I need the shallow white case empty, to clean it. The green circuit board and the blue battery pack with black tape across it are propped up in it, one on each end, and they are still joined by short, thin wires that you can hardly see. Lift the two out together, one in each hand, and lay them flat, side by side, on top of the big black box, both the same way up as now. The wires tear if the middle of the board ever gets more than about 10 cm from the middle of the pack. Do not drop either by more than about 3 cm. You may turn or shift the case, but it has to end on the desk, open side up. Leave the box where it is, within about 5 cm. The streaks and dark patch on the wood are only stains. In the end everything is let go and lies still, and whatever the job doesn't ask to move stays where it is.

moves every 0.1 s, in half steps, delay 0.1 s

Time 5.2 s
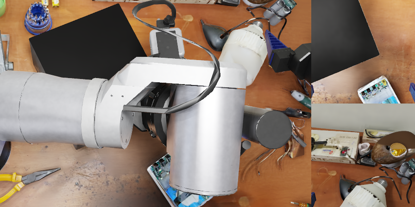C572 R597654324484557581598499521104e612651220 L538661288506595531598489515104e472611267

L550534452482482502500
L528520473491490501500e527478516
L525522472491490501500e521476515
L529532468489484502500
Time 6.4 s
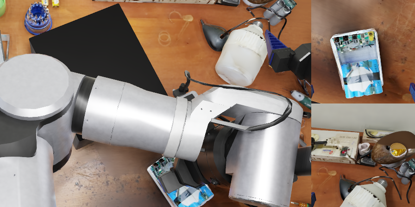C572 R597654324484557581598499521104e612651220 L557680266500600507588496547104e492612271

L514536473493488500500
L510524482494492499500
L508520486496494500500e509490504
L509520485496494500500e511486507
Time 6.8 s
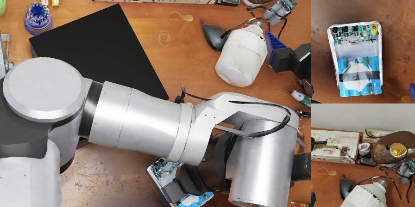C572 R597654324484557581598499521104e612651220 L559685262500600503584498554104e494613270

L507518489
L505514490497498499500
L505510492
L503510493498496501500
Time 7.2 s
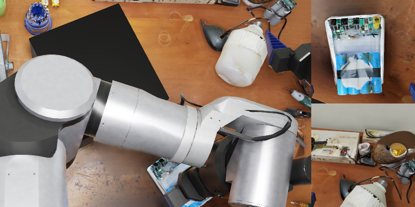C572 R597654324484557581598499521104e612651220 L561688260500600502583499556104e495612271

L504512491
L504514491497498499500e503498501
L504514491e501496502
L501506497
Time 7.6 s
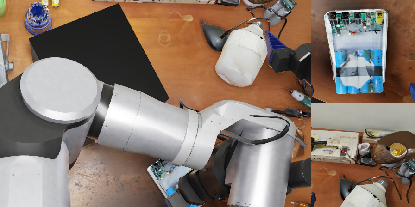C572 R597654324484557581598499521104e612651220 L562691258500600500582500557104e496613270

hold
hold
hold
L500530496
L498560489
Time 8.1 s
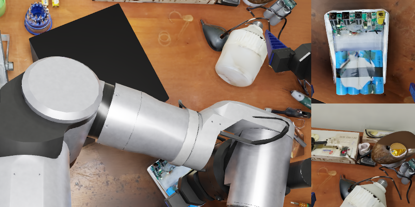C572 R597654324484557581598499521104e613651220 L562692259500600500582499557104e496613270

Re540494501 L494548487
Re552490500 L496540493
L502546499
L498546497
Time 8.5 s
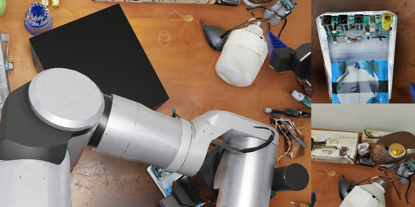C572 R597654324484557581598498521104e618650220 L561701258500600501582499557104e496617268

Re549488503 L498538497
Re560484502 L499530498
L500524496
L501512497500498500469
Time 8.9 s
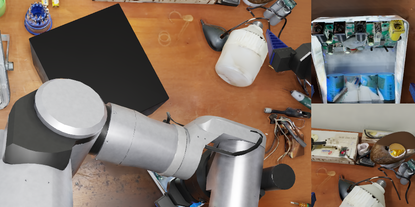C572 R597654324484557581598498521104e623649220 L561708257500600500582500558104e497620266

L501506497500498500469
L501502497500500500481
L501502497500500500490
L501502497500500500490
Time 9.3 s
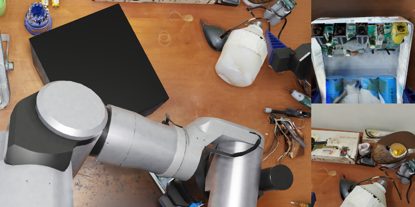C572 R597654324484557581598499521104e624649220 L561709257500600500581500558083e497620266

L501502497500500500490
R499502498494506506487 L501498497500498500490
R498502497487512510487 L502496499499496498490
R495500496483516515492e504492540 L503496501499488498490
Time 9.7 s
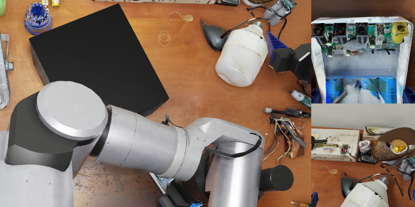C572 R597655323484559579598502518096e624648222 L561709257500600501581500559083e497621266

R496502493480520517500e510488546 L504494502500480500490
R497508488477522517500 L505496504500474500490
R495508484477522517500 L507498503499468498490
R497510480477522517500e507488534 L507498503499466498490
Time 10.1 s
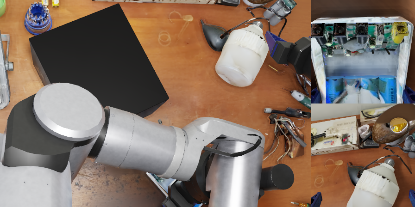C572 R596657321487569571599516502091e623647229 L561709258500600500570500571083e497622265

R498512478477524517500e519484531 L506498506500464500490
R502516473478522514500 L507498507500462500490
R497518469476522515500 L508498505499462498490
R499520465476524515500 L506498506499462498490
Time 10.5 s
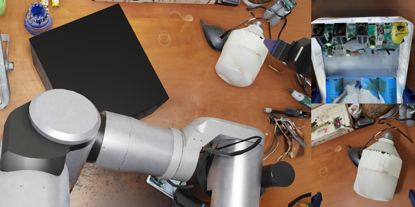C572 R595660315490579560594527481091e625645235 L562709259500600500548500588083e496624264

R503522463477524512500 L506498506500462500490
R502526458477524512500 L506498506500462500490
R501526457477524512500e552466508 L508498505499462498490
R499528453476524510500e545470505 L504500507499464498490
